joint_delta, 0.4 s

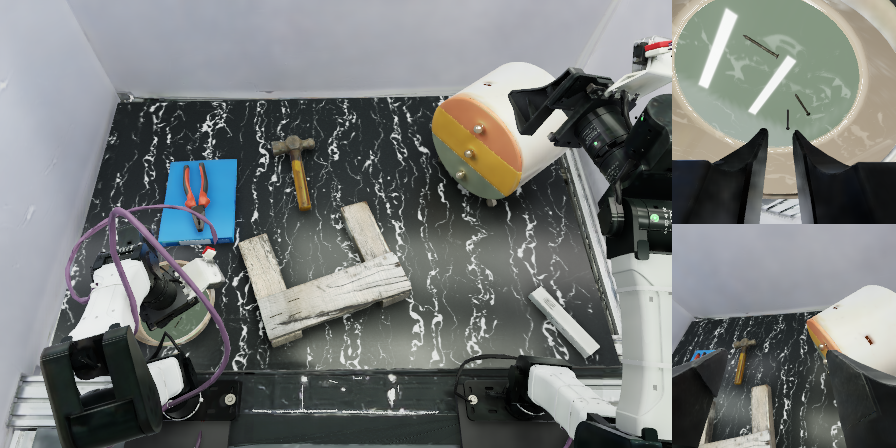R joints -5 59 77 -22 -19 20, 329 -260 441, 97 25 -5, 21 -92 -34, 91. L joints 17 67 32 -50 6 75, 153 367 27, 12 -7 -99, -84 -54 -6, 22. Camera -172 33 944, 50 0 -86, 1 -100 0

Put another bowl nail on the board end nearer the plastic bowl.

L497505499501505498501
